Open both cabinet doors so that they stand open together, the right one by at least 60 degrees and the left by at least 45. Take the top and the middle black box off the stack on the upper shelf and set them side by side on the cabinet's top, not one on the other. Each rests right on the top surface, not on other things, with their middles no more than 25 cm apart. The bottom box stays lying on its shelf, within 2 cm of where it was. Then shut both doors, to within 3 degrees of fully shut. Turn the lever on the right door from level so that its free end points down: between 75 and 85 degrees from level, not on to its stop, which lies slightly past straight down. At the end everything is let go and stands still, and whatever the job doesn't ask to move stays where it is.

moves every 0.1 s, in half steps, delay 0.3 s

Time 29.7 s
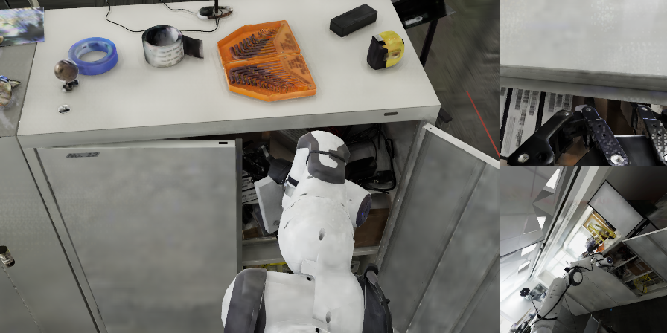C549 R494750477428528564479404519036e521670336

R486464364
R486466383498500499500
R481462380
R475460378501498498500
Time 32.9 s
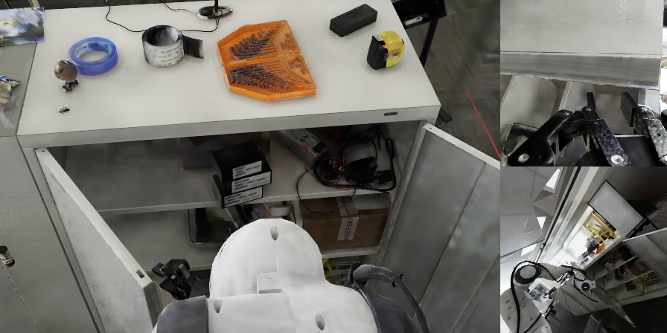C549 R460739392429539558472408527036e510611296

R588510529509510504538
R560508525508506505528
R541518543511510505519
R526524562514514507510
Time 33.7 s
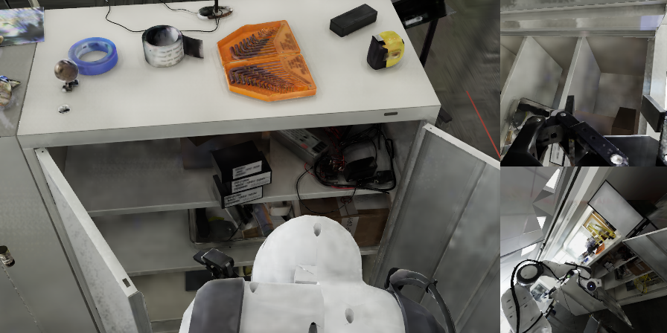C549 R479743399434538565474407527077e516615301

R522532591517524507500
R517524573516520505500
R516528575516520505500
R517530580517522504500
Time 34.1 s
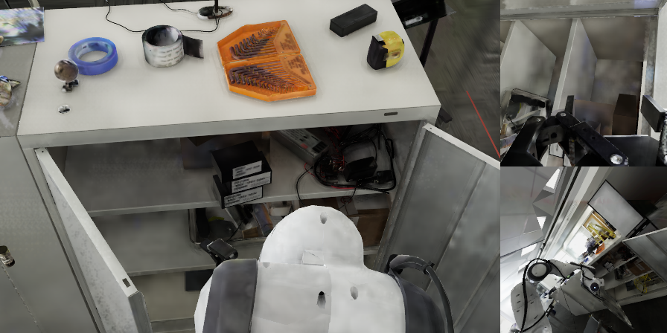C549 R481747409439533572479406525077e518621309

R520532590517524504500
R518526571515520503500
R518528574515520503500
R521530581517522504500
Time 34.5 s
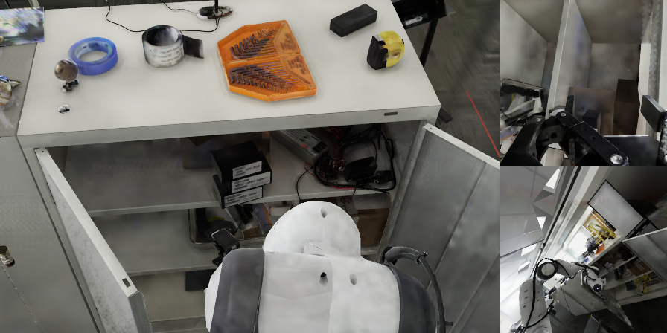C549 R482751419444528578484404523077e519627315

R524532592517524504500
R519526573515520503500
R520530575515520503500
R522530579516522501500
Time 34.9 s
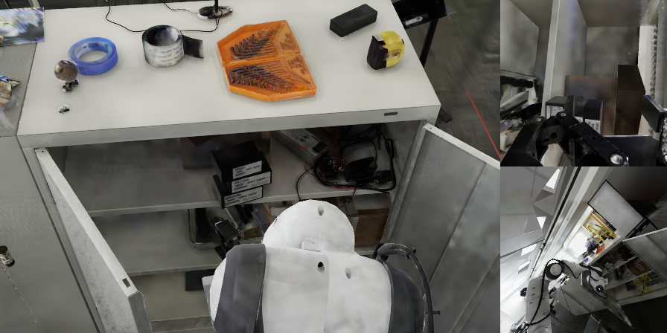C549 R483756431451522584489403520077e520636323

R524530587516524501500
R521526574514520500500e512568529
R518524567513520502500e516566527
R522522558512518500500
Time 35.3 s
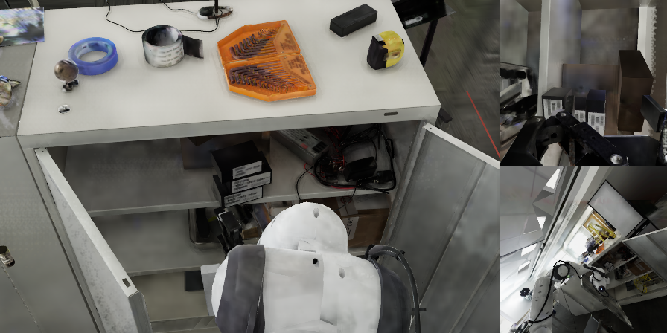C549 R485761442458517589493402516077e520645328

R530520553512520500500
R530516546510518499500
R527512539508516498500
R524508533508514498500e530538505
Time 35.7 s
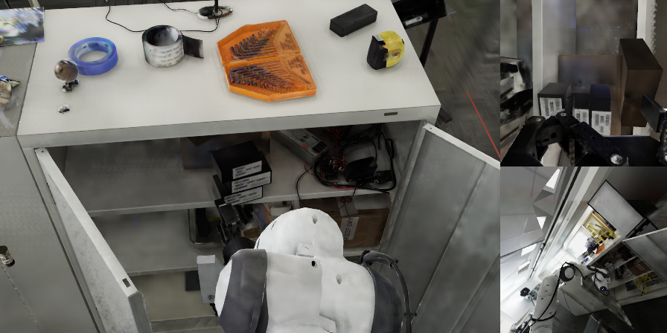C549 R484764450463513592496401513077e520653332

R523506527507512497500e534536503
R527506525507512497500
R528510523505512496500
R525512521503510495500
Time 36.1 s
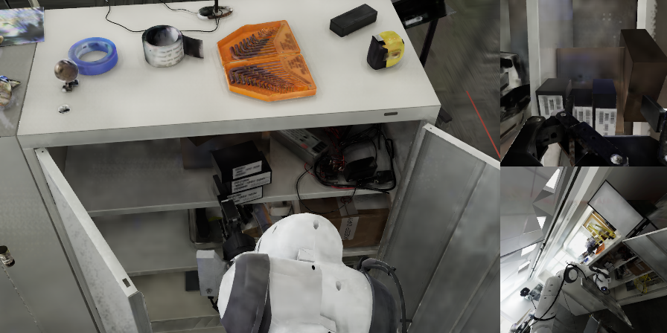C549 R485767456467510594499400510077e521660334

R518508516502508494500e527524499
R515506510502508494500e525518498
R518504505502508494500
R521504501502506494500
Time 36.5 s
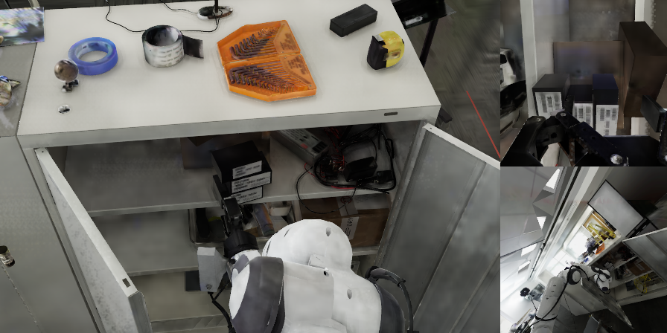C549 R487767459470507595500400508077e523664334

R517504499499504494500
R514502497499504494500
R511500498
R508498498
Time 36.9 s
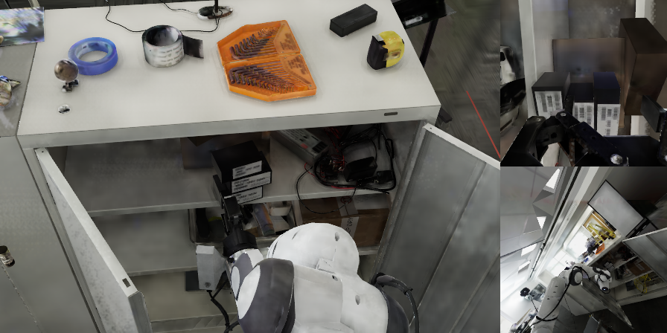C549 R487768460472507596500400507077e526666334

R505500496
R502500497
hold
hold
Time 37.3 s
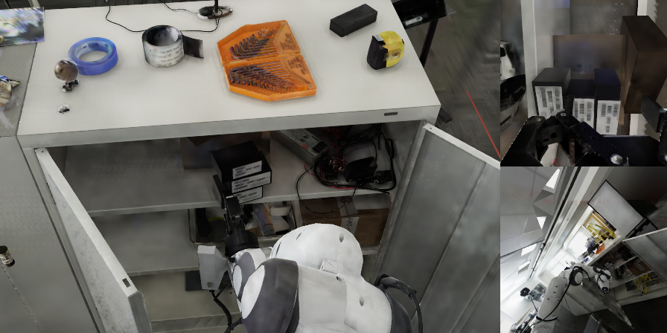C549 R488768461473507596498400507077e527667334

R501500496
R501500496
R498498496
R499498497
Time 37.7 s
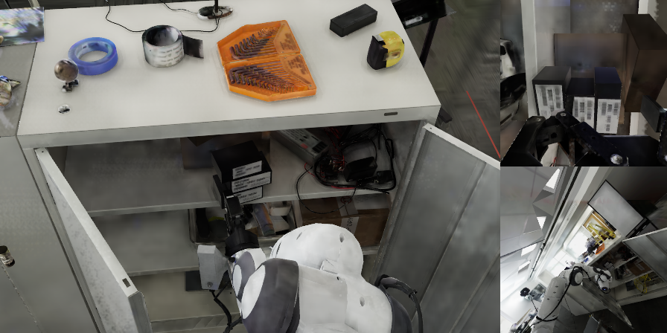C549 R489768461474507596498400507077e527667334

hold
R499496497
R501496498
R497492519504502501500
R493488536507504500500
R490486548509506501500
R489492546509506501500e506544506
R488500544508504503500e510554507
R493510543506506502500
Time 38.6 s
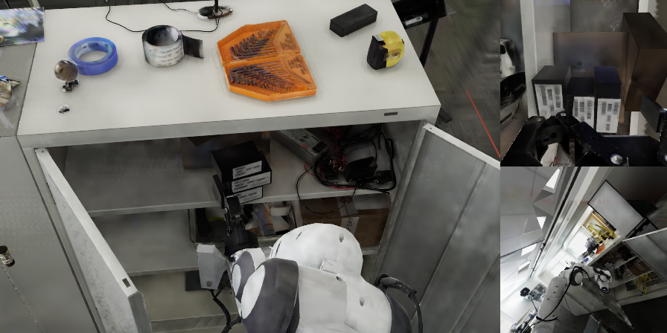C549 R489768462475507597498400507077e527667334

R503514543506506502500
R505514539504506501500
R505512539504506501500e518560502
R502512537503506502500e519560500
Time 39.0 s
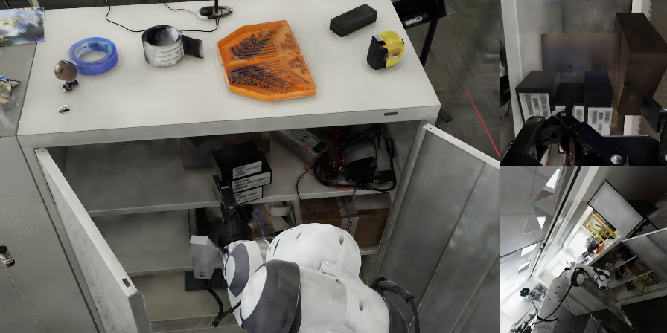C549 R486765466476504597499400503077e527669335

R505510537503506502500
R510512533504504501500
R510514525
R507514522e510542499
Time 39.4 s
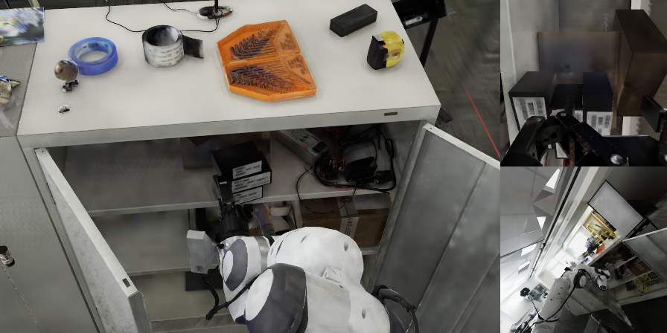C549 R485764469479502598499400502077e527673335

R506514516e510538499
R507514514
R510514514
R508514513
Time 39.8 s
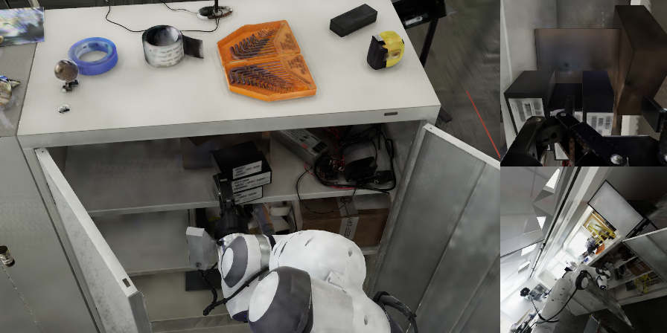C549 R485764471480501598500400501077e528676335

R507512512
R505508508
R502504504
hold
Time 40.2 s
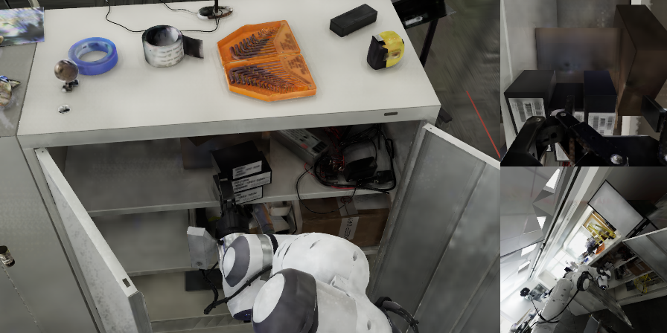C549 R486765472480501598499400501077e529678335

hold
R498496499
R498498499
hold
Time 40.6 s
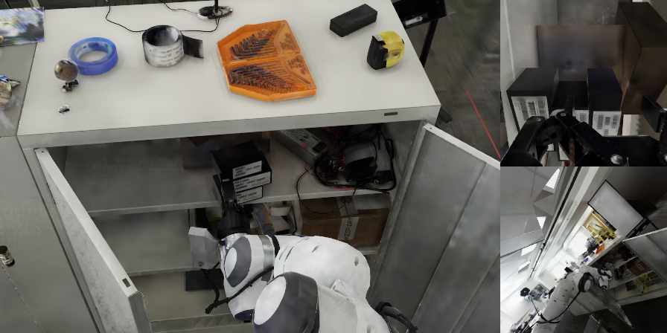C549 R486766473480500598500400500077e529681335

hold
R496498507
R492498519
R490498529
R488500537e482538505
R483502541e478546505
R484508542
R491512539
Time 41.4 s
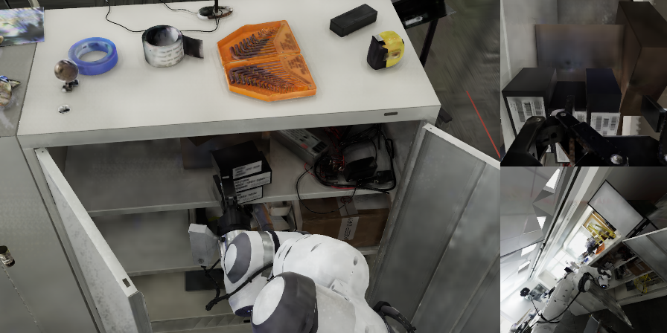C549 R486766475480501598499400501077e529681335

R491512535
R492510526501500503460
R492508519501500503460
R495506511501500503460
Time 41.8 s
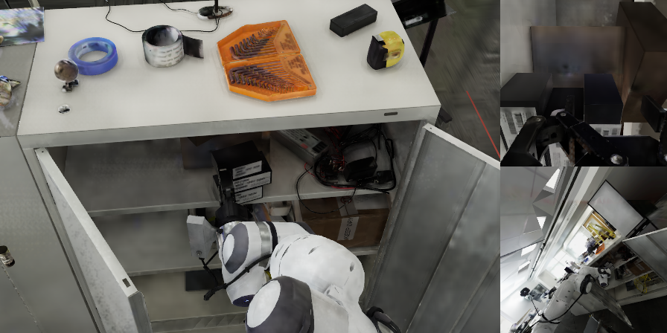C549 R484765479479501598499400501077e527685336

R495504508499500504460
R494504506499500504460
R494502506501500506460
R493502503499500504460
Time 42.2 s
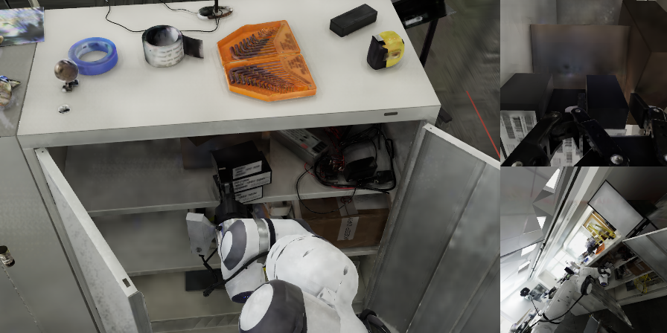C549 R484766482480501598498400501049e524688336

R494502501501500503460
R496504499
R498504499
hold
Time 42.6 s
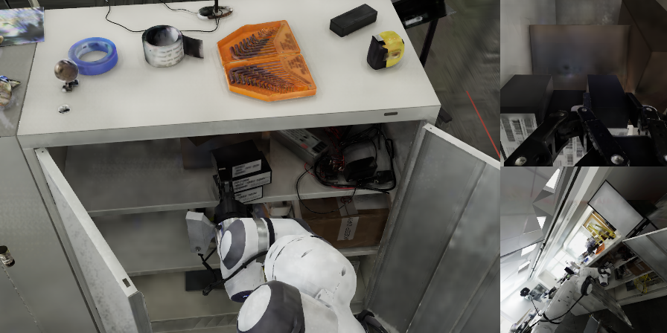C549 R484766483480501598499400501043e524689336

R499504497
R498492496
R495482492
R494472491
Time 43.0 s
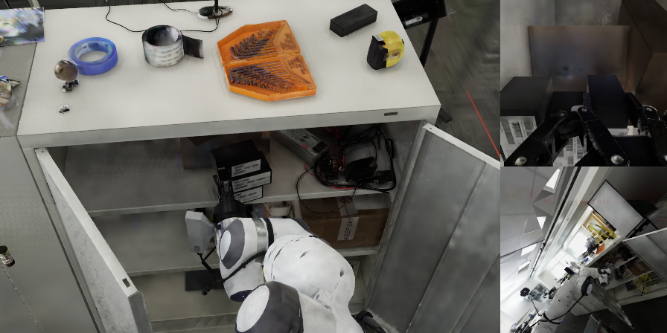C549 R484766483480500598500400500043e523689336

R492462487
R493462488e527468496
R499464490e529468495
R507468490
R511474490
R509476489
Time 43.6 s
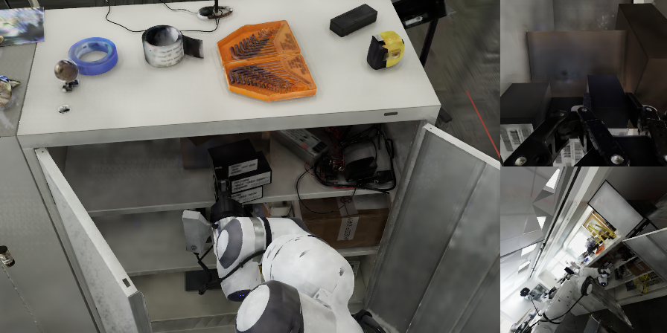C549 R481765483480500598501400500043e523689336

R507476490500500493490
R504480491
R498488489
R493498488
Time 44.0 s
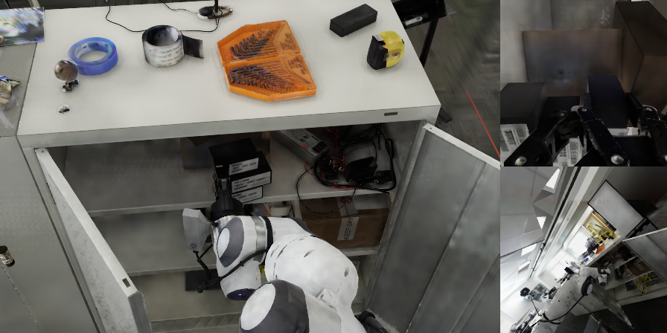C549 R482764483480500598502400500043e524689336

R490506489
R493508496
R498506499
R502502504
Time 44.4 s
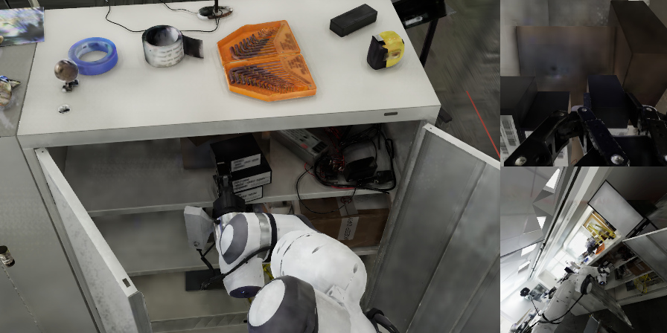C549 R483760482480500598499400500043e527685336

R504500505
R504500505
R504500505
R504500505
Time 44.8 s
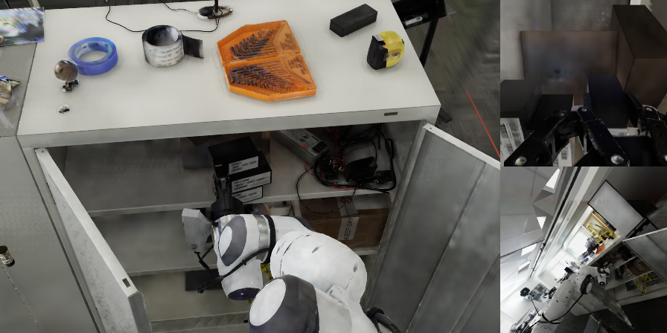C549 R482761481480501598499400501043e527685336

R504500505
R502500504
R502500504
R502500504
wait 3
R496502502
R496502502
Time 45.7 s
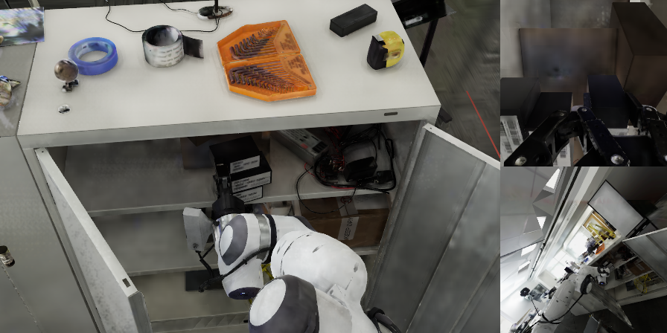C549 R483761481480501598499400501043e527685336

R511498490
R526492481
R555492488
R580490495
R570490496
R574488500
R573488505501494503490
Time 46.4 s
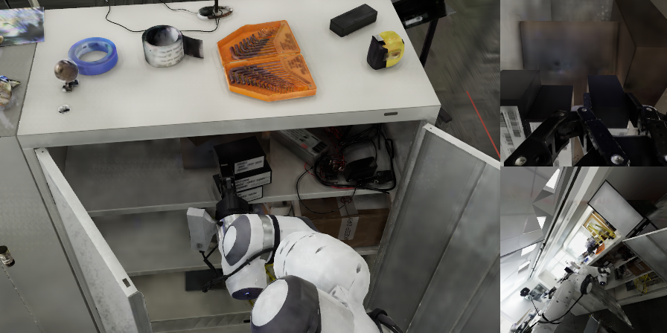C549 R487761482482501598499400501043e528685335

R554490505501492503490
R563492510499494502490
R571494513496494502490
R557498511496494502490
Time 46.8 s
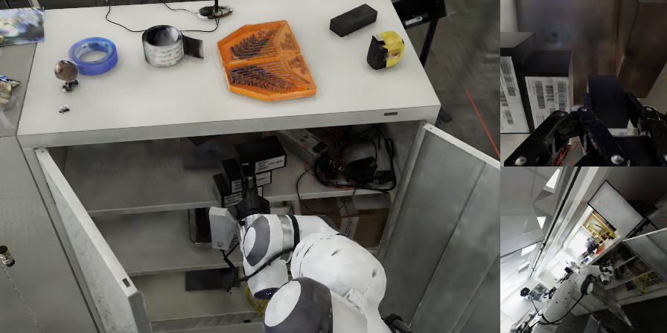C549 R499761483483500598499400499043e532685334

R566500512496496502490
R575504513496496502490
R560508511494496501490
R557526511
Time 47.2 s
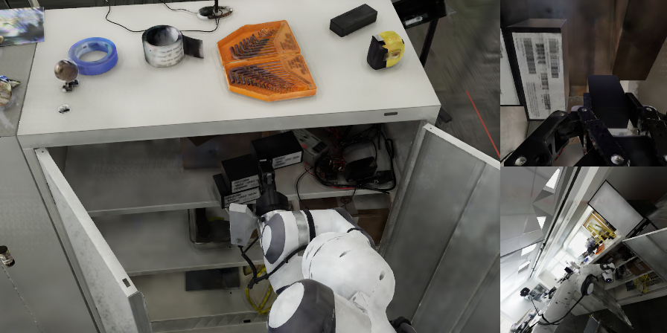C549 R509759485482499598499400498043e534685334

R551542510
R534564506
R519580503
R496574499
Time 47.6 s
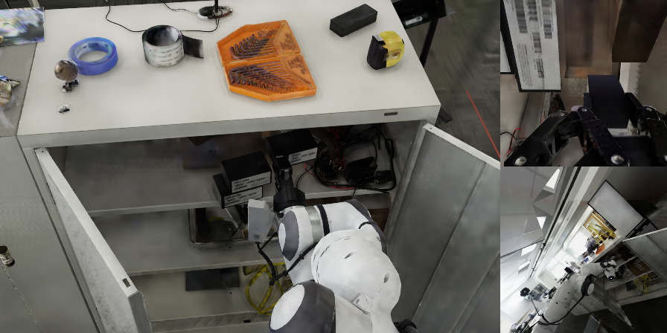C549 R519759487481499598499400499043e534687333

R481560497
R470538495e475520505
R468518494499496502490e482500505
R468506491502494501490
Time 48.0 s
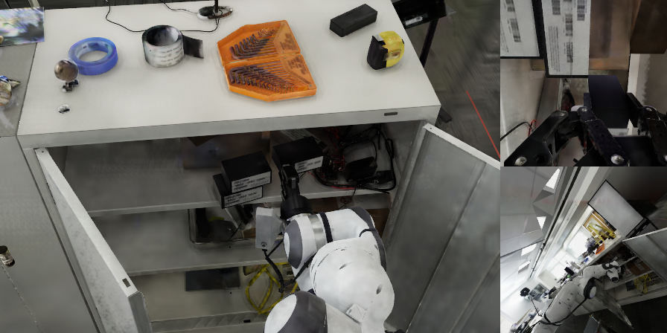C549 R521767486481500598499400500043e532693334

R465500487501492503490
R477500487499494502490
R475502484498494503490
R474502481498492503490
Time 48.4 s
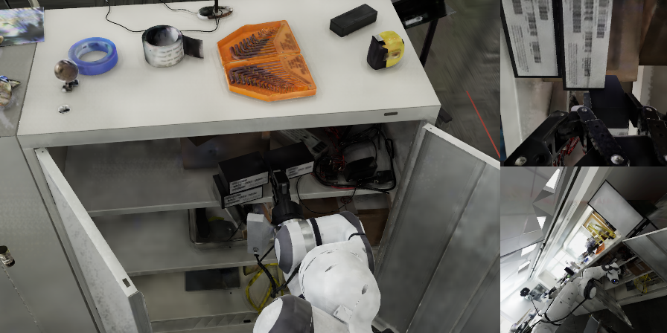C549 R517771486480500598499400500043e529696334

R471502479498492503490
R475502479498492503490
R477500477497492501490e502466504
R477500477497492501490e501464506
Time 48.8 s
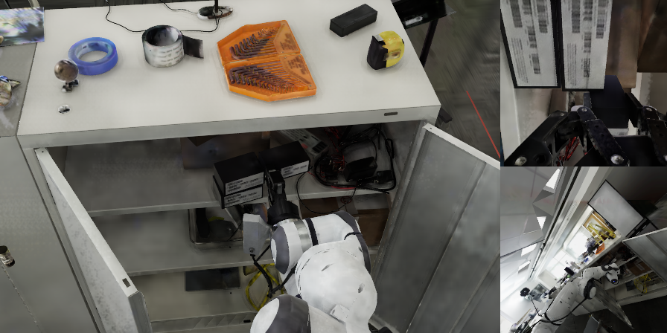C549 R514770486478500598499400499043e528696334

R474500478496492502490
R472500477496492502490
R478500479495494504490
R487502480497494505490
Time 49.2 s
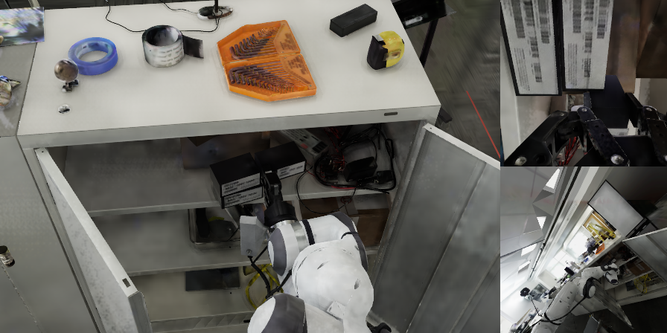C549 R511771485477499597498400499043e528695335

R492502480498496503490
R495502482
R495502482
R495502482496496502490
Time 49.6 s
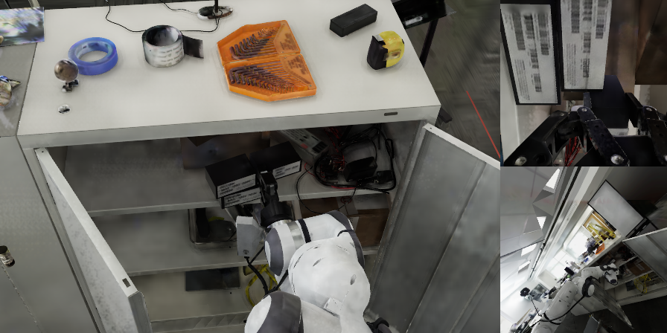C549 R508770485475500597498400499043e527693335

R494504484496496502490
R495504485
R496506488
R497506491
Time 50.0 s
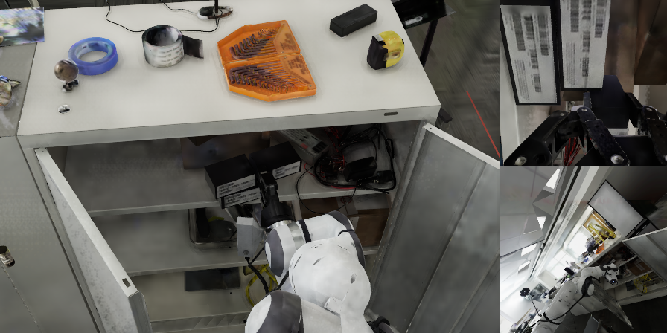C549 R508770484474499597499400499043e527692335

R496506495
R497504498
hold
hold
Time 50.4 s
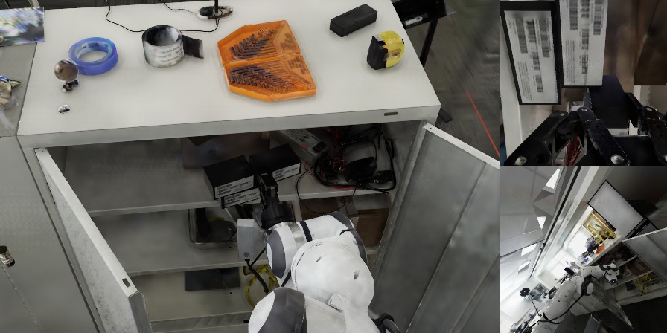C549 R508770482473501596499400500043e528690335

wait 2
R517494499
R535490497
R540484469
R539478440
R529480430
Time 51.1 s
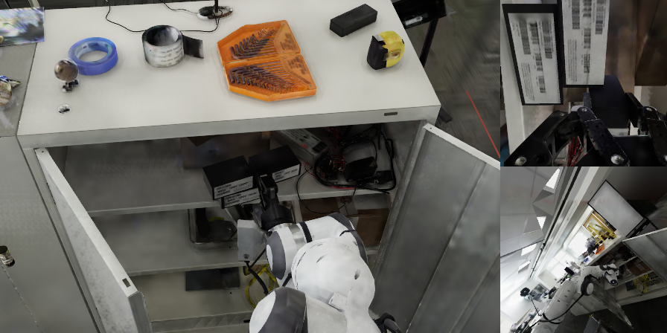C549 R508770482473501596500400501043e529689335

R503472418
R478462414
R459452409
R464458427
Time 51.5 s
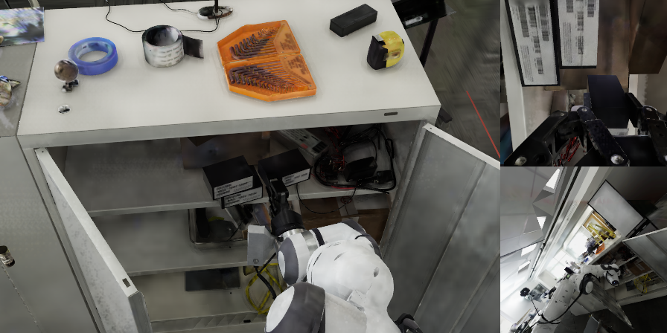C549 R514769476473500596501400500043e535684333

R466454425
R468450424
R464446419
R472452434
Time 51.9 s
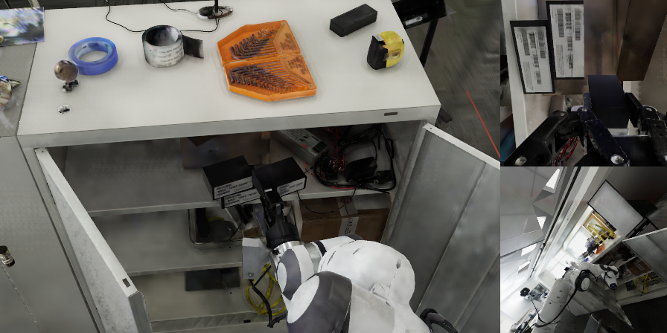C549 R509765466472500596501400500043e541673330

R463430428499500497490
R454408424499496497490
R445376431501490496490
R440354439501484496490
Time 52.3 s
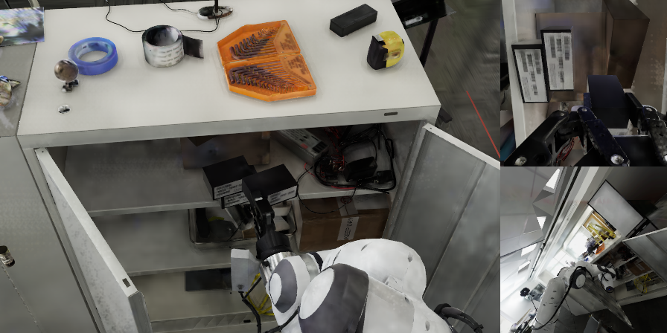C549 R504760456471501596501400501043e543664327

R444336458501478496490
R444330473499474494490e451362437
R443330484496470495490e442370436
R444330490494468494490
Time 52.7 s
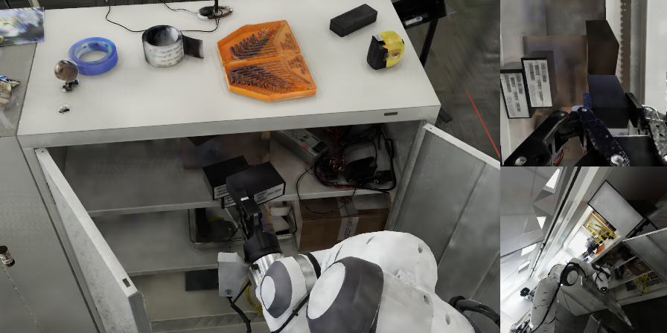C549 R495745446466500594502400500043e544649321

R438334503494468494490
R436338513494470494490
R439378539496478495490
R443414565497486498490
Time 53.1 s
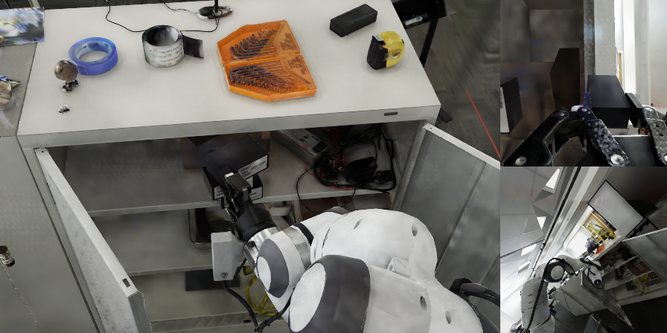C549 R487722442452500588501400500043e538632313

R446444589498492499490
R459466585
R461482599
R466494607
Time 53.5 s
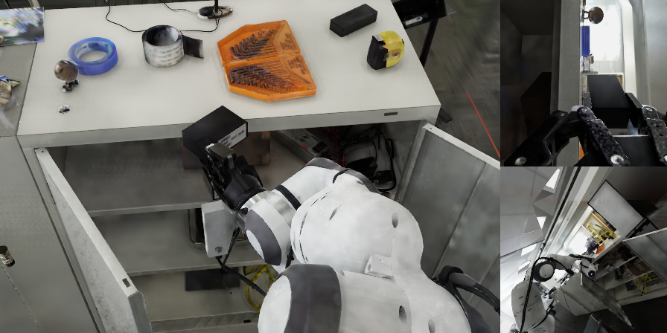C549 R477705444441503581498400502043e531624308

R469500613
R471502610
R480502592
R488508581
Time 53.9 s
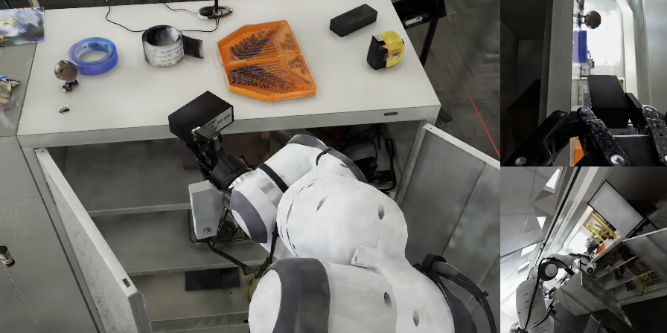C549 R471703451439503579498400503043e529627312

R495512570
R498516565
R498514558
R497514555
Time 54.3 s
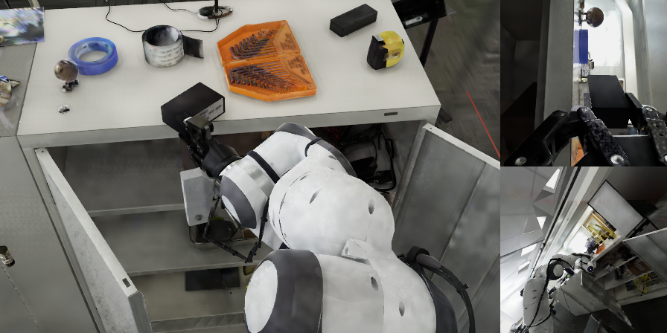C549 R467704458439503579498400502043e528632317

R498508551
R501508546
R503510543
R505512539
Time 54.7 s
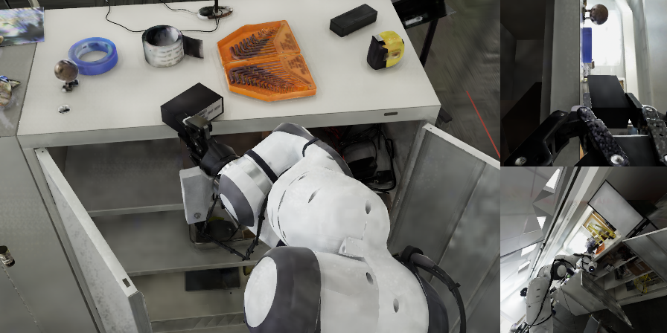C549 R466707462439503579499400503043e528636321

R504508538
R505508537
R503508535
R504508534
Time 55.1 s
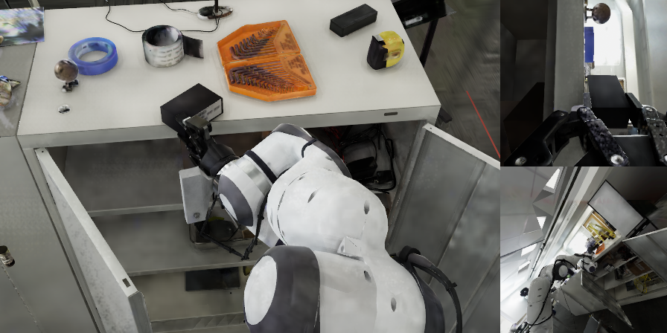C549 R466709463439502579499400503043e528638322

R504508534
R505506532
R507504529
R510500521
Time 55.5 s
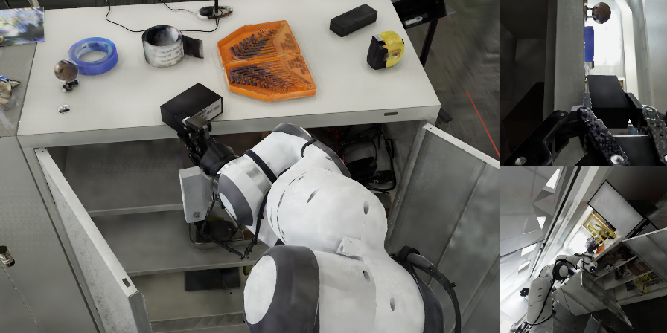C549 R465709464439502579499400502043e527639322

R510498514
R508498505
R506496502
R504496498
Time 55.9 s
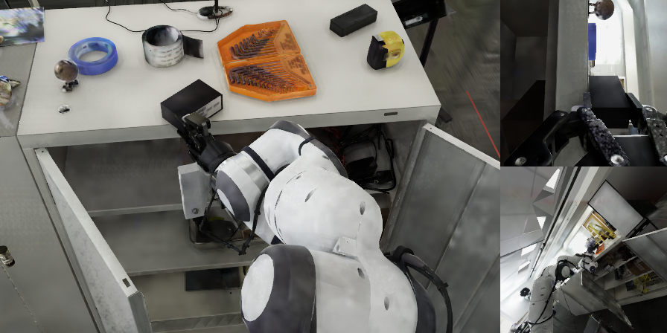C549 R465710467440503580499400502043e527641324

R502496497
R503496495
R503496495
R503496495500500500521
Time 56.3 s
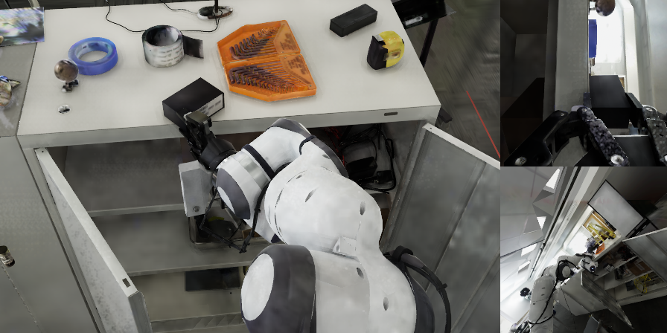C549 R466710468441503580499400502043e527642325

R503496495500500500521
R503496495500500500521
R499494494502498501514
R494490494502498501505
R492488495
